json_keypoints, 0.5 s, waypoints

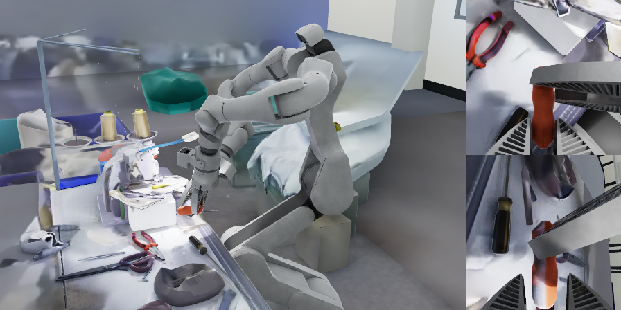R 284 110 109, 58 61 -54, 51 24 82, 49. L 249 150 126, 14 -28 -95, -55 -82 16, 27. Base. Camera 339 1676 871, -13 -93 -34, -99 13 0
{"right": {"points": [214.8, 36.1, 173.5, 266.4, 101.4, 80.5, 301.9, 117.8, 137.2]}, "left": {"points": [232.8, 183.3, 240.4, 236.0, 130.3, 130.3, 262.2, 168.8, 122.6]}, "base": [0.0, 0.0, 0.000]}

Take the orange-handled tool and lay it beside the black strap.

{"right": {"points": [177.3, -7.8, 236.8, 212.4, 34.4, 124.5, 254.7, 65.5, 171.5]}, "left": {"points": [244.5, 185.5, 238.8, 256.3, 143.4, 126.6, 267.5, 159.7, 123.5]}, "base": [-0.2, -0.2, 0.000]}
